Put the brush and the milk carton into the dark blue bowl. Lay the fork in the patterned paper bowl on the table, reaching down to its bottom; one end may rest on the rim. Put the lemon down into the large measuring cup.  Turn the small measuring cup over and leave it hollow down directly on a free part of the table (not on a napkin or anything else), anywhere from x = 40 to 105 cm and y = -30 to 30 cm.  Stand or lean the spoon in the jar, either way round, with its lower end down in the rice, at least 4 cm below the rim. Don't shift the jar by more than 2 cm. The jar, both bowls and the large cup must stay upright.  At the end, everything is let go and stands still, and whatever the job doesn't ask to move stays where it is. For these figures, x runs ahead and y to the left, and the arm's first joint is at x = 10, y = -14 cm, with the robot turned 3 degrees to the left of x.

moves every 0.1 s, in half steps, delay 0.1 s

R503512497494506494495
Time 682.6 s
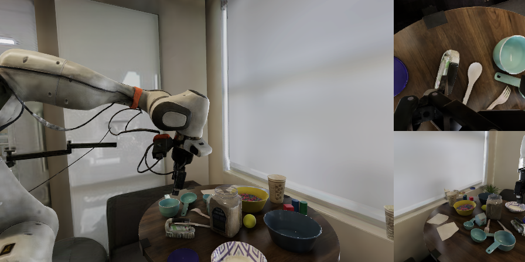C504 R476564420473593524488472595089e389490349

R507524496490512489495
R514544491479522480487
R516558484472530471491
R515564480467536469483
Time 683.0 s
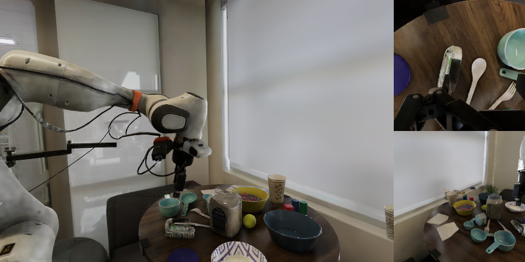C504 R478568421478596520492478597078e388490350

R511564475464538468491
R510554473469534470488
R511544475472528473500
R508526479483520480500
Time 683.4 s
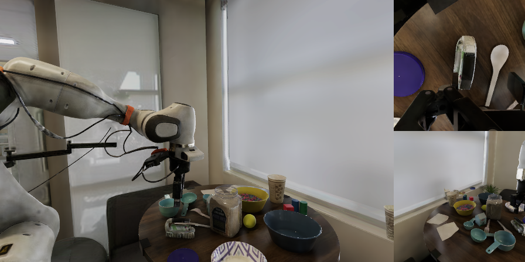C504 R480578420493600506506495600062e385490351

R507510483489514487500
R505500484495508491500
R506496485498506492500
R504496488498504492500
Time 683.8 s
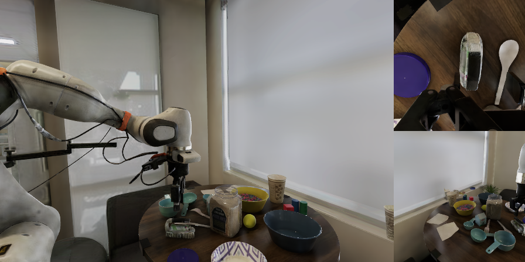C504 R481581419497600501511499599060e384490352

R503496489498504492500
R501498491498504494500
R500498494
R499500496
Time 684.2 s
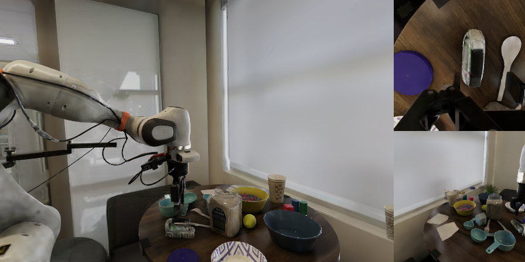C504 R481580417500600500513500599060e383490352

hold
hold
hold
hold
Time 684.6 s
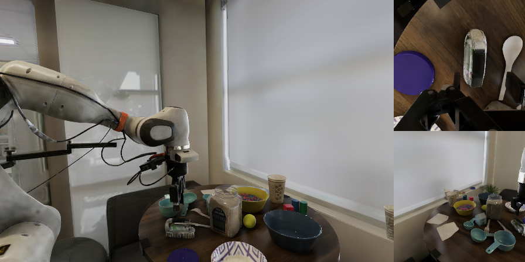C504 R481580417500600500513500599060e382491352

hold
R503520501500502500487
R503540501500504500487
R502560499501504502489
R500572500
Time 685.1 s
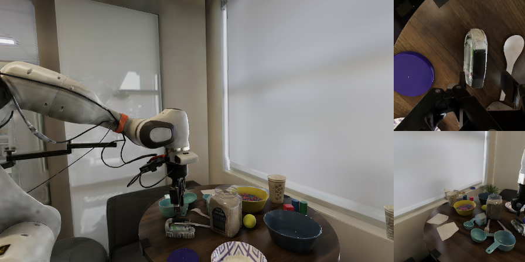C504 R481583417501600500514500599048e382491352

R501568502
R501562504
R502540506
R502522508
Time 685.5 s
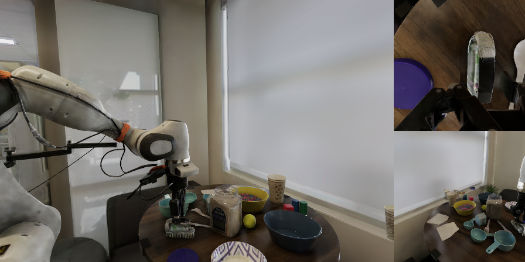C504 R481592416501600500515500599047e384490353

R502508508
R502502508
R502502506501500502460
R502502506501500502460
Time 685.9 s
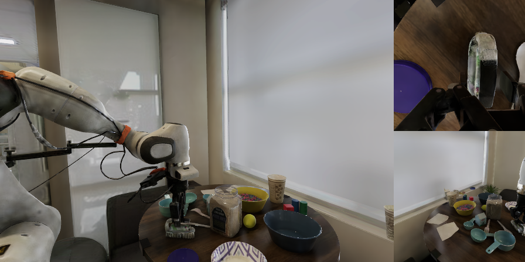C504 R481594416501600500515500599046e385490353

R502502506501500502460
R502502506501500502465
R502502506501500502474
R502500506500500500481
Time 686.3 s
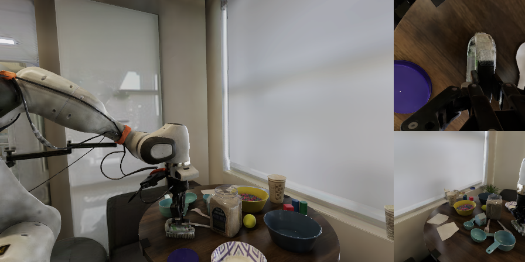C504 R481594416500600500515500599020e385490354

R501500504500500500481
R499500504500500500481
hold
hold
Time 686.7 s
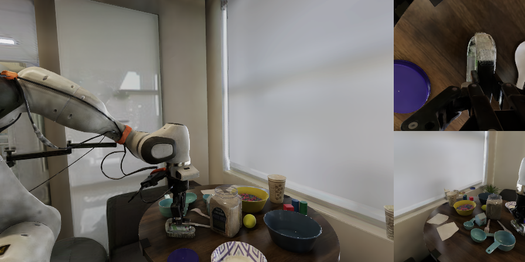C504 R481594417500600500515500599019e386490354

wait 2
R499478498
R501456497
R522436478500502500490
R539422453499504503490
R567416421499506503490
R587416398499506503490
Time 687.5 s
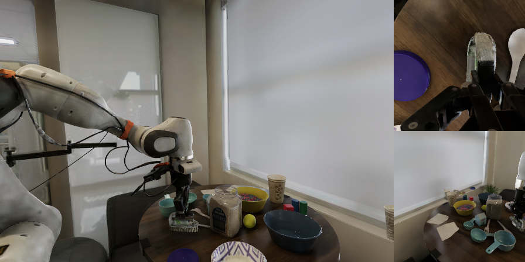C504 R486587416501600501517499598019e386490354

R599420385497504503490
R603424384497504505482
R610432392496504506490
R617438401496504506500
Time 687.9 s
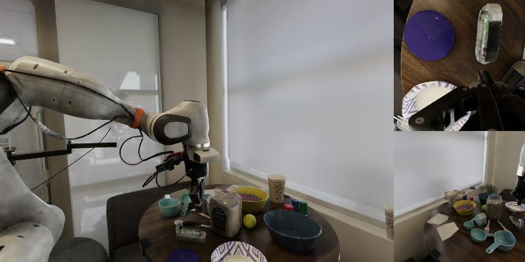C504 R503574399503600502524497597000e390489354

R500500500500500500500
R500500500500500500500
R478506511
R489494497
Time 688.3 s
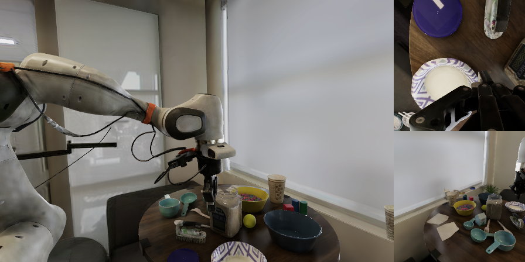C504 R509573396502600502526498597000e395489355

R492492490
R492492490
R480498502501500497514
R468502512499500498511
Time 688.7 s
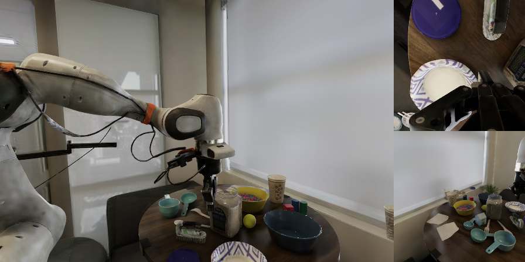C504 R508573396502600501526498597001e394489355

R445514531500500500528
R427522547500498500519
R417528556500498500537
R412530560500500500529
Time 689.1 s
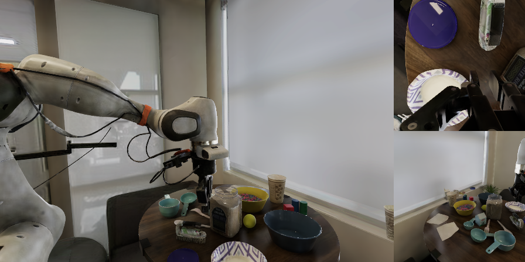C504 R502575402501600500525500597030e392489355

R422526551500500500530
R433522541502500499522
R454512521502500499513
R471506509
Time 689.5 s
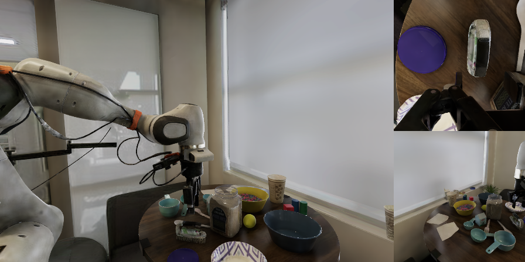C504 R494579409501600499524501597058e388489355

R482502502
R485500501
R487500500
R487500500
R487498500
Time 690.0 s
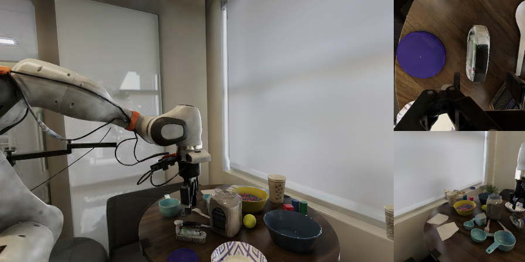C504 R492579410501600499525501597061e387490354

R490498501
R494498500
hold
hold
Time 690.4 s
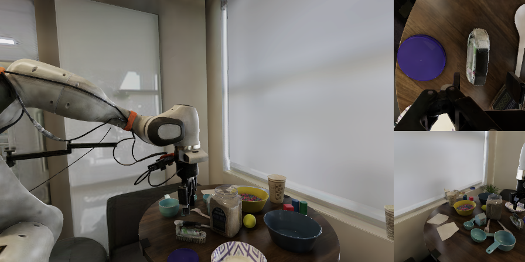C504 R490579410501600500525500597061e385490353

hold
hold
hold
hold
hold
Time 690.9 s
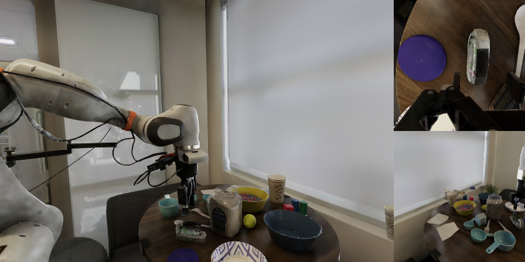C504 R490579409502600500525500597061e385490353

hold
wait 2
R507516508501502502486
R511532513501502504486
R509548514501502504489
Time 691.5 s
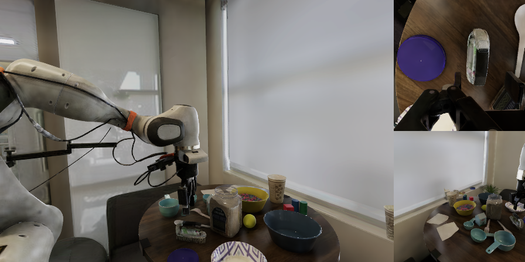C504 R491580410501600500525499597054e386490353

R507560508
R504560505
R501556502
R499548503
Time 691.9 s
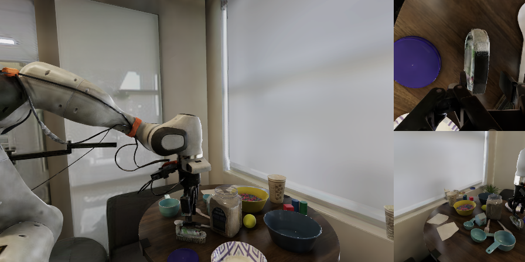C504 R492588411500600501525499597047e390489355

R497544503
R497528503
R499516503
R499506503
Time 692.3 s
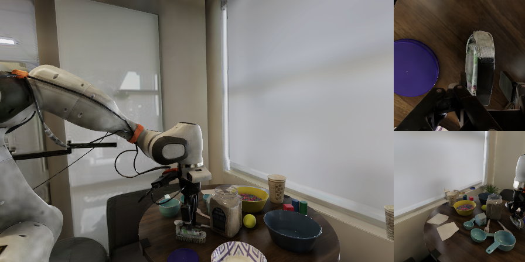C504 R492594411500600501525499597047e392489356

hold
R499502503498502501460
R499502503498502501460
R499502503498502501460
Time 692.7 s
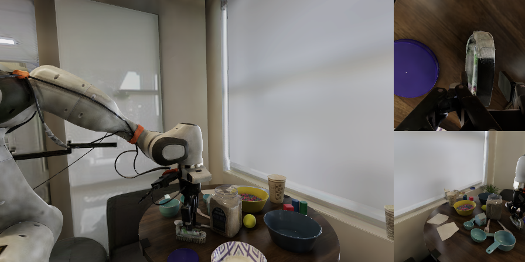C504 R492594411500600501525499597039e392489356

R499500503498502501466
R498500501500502500475
R500500500500502500480
R500500500500500500481
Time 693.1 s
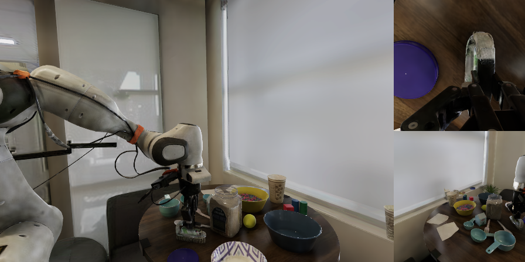C504 R492594411499600501526499597019e392489356

R500500500500500500481
R501478497
R503458497
R523436486
R542418474498502501490
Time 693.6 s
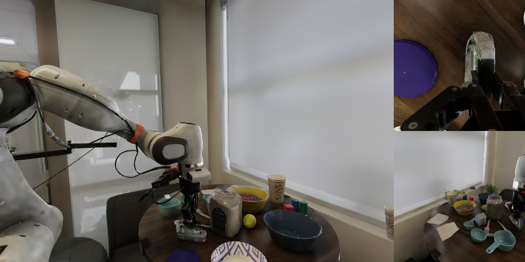C504 R492593412500600501526499597019e392489356

R573408453
R597408437499504503490
R619412425
R630420422495500504490
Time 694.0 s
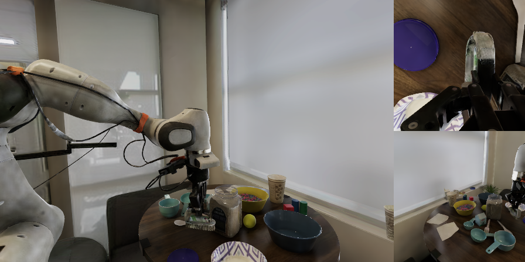C504 R501580408502600503530497595019e394489356

R639432429494500506490
R646438438494500506490
R655452451494498506490
R662460462494498506490
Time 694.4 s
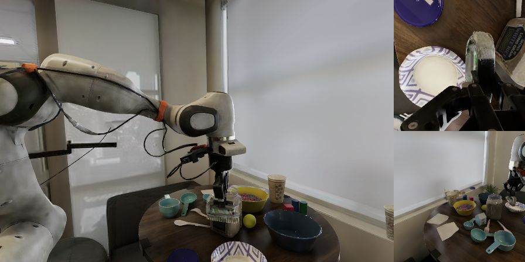C504 R523569399502600504534496594019e408490359

R666476475494500506490
R670486484492500507490
R671498495491500505490
R671508503491500505490
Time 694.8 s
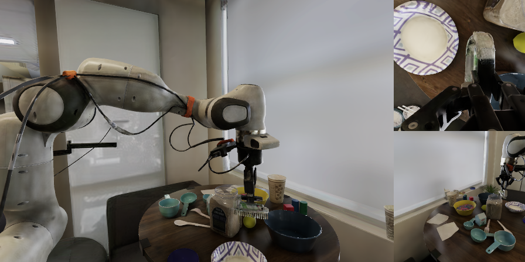C504 R542566398502600504536496593019e426494362

R662512506493500504490
R654514508493500504490
R628512504492500502490
R608508501492500502490
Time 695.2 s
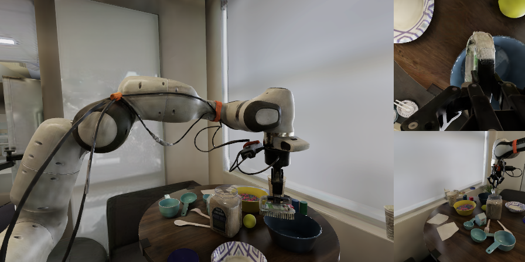C504 R564569402501600504537496593019e447505367

R572500493490500503490
R542492488490500501490
R524488484492500501490
R511486482492500501490
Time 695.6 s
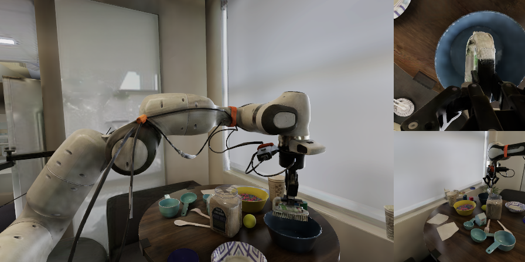C504 R574572404500600505537496593019e459517370

R502486480490500501490
R499490479490500501490
R501494483492500501490
R501498489
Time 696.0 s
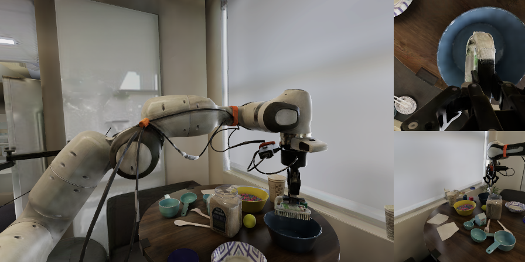C504 R575570402499600502537498593019e461519371

R501500496
hold
hold
hold
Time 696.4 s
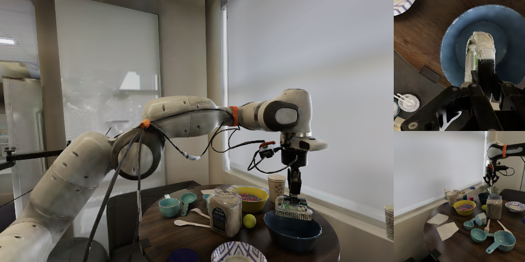C504 R575570401499600500537500593019e461520371

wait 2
R498522501
R496542501
R497576505
R498600507501500496490
R496598508
